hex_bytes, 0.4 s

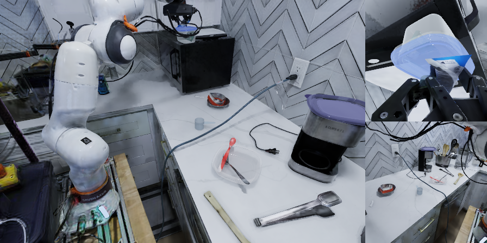R -5 115 1148, 12 78 62, -98 -1 20, 40. Camera 544, -2 56 83, 100 4 0

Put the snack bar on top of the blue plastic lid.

7FC7F97FC800800800FEA
